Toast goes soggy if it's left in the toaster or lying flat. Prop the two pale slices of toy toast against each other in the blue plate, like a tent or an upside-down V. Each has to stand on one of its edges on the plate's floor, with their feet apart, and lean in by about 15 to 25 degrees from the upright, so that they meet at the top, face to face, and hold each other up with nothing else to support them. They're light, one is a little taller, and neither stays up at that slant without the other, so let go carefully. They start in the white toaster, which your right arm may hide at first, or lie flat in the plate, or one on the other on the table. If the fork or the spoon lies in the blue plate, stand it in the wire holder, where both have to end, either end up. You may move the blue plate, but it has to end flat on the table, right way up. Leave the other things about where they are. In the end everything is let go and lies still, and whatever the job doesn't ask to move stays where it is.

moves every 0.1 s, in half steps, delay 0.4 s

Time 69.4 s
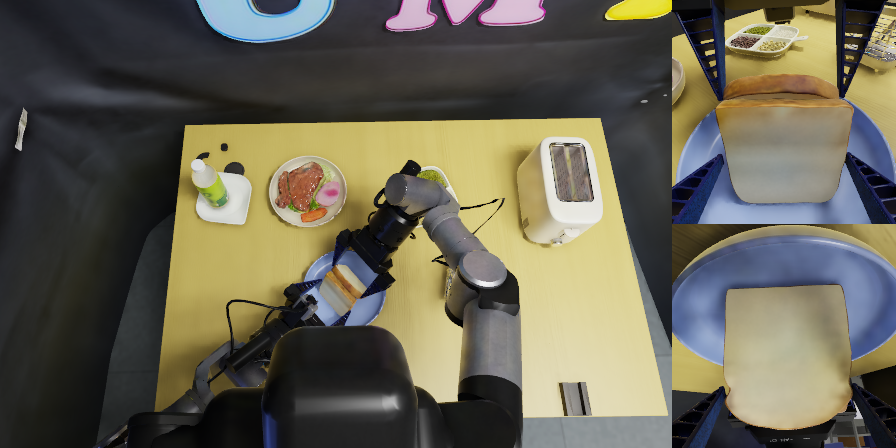C570 R498796316455579458566497425102e552716293 L491802309569535564568501426103e401749221

R503490504 L495492496
R506480505 L489486490
R507474508 L485484486
R505474507 L484486483
R512456517 L473478474
R519440525 L460472463
R510458520 L473482474
R510456516 L476474475
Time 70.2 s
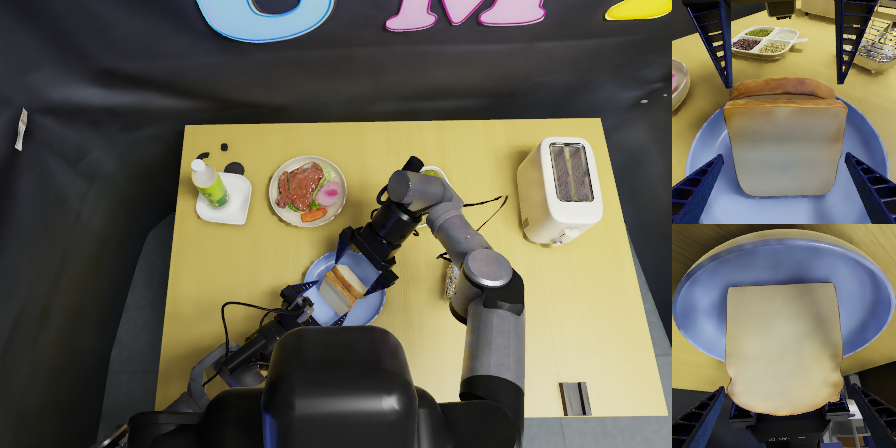C570 R499793317456579458566497425102e554714293 L490800308569534564567501426103e399747219

R516440519 L466460468
R514424522 L468446469
R508422515 L480434477
R503450508 L492456489
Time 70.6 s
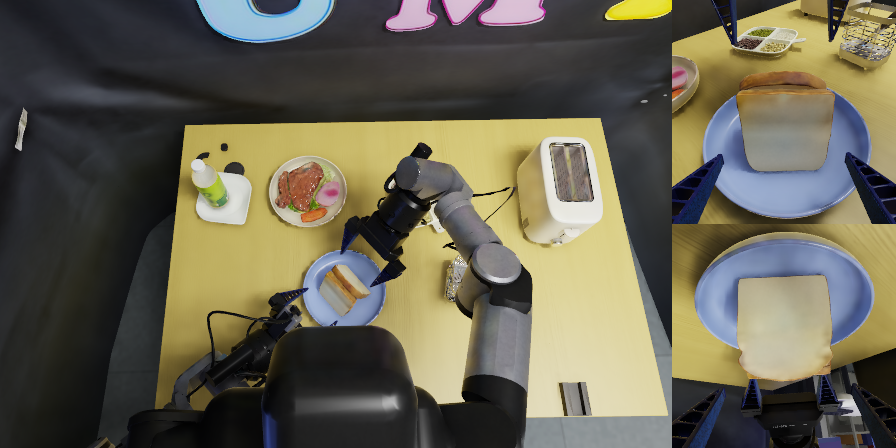C570 R503784320456579458566497425102e556709295 L483796302569535563567501426103e393742213

R496482503 L497484496
R496496500
R496496500
R496498500
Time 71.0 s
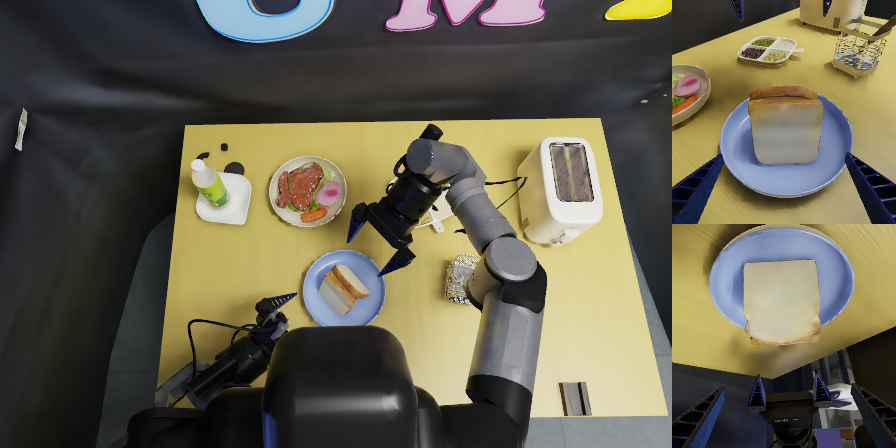C570 R506772323456579458566496425102e559703296 L478786297569535563567501426103e387735208

R496498500
R497498501
hold
hold
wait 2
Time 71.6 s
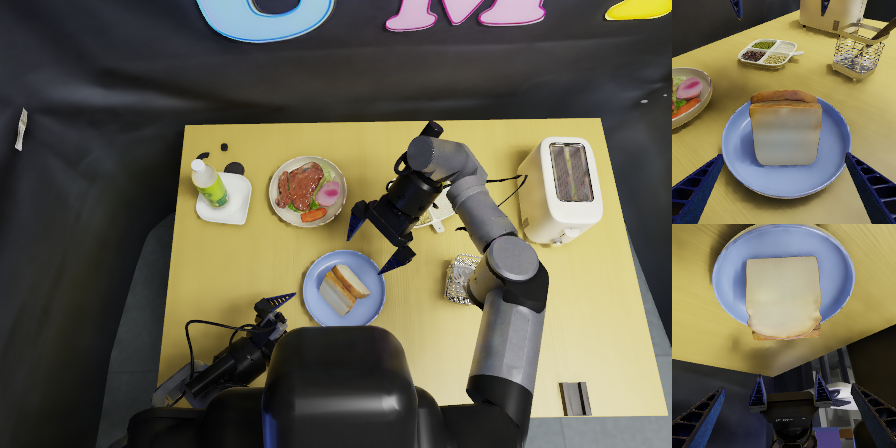C570 R506770323456579458566497425102e560702296 L478784297569534564567501426103e387735207

hold
hold
hold
hold
